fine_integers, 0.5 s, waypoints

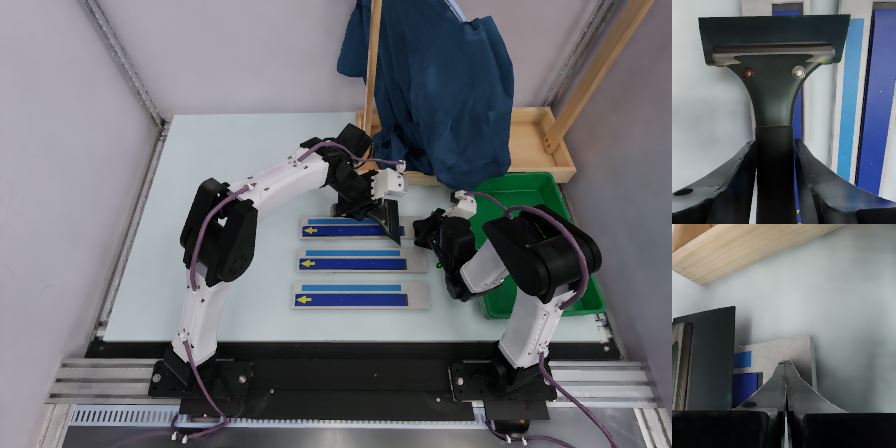R 370 -174 28, 92 18 -34, -1 -88 -48, 0. L 366 -31 88, 4 -54 -84, -100 0 -5, 28. Camera -126 11 858, 51 2 -86, 1 -100 -2
36994,-17380,2793,-22523,3918,-14966,0,36606,-3079,8775,19012,-19296,6082,2822

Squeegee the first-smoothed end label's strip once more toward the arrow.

36594,-17391,2199,-22907,3810,-14651,2,36810,-3477,8375,19186,-19264,6413,0
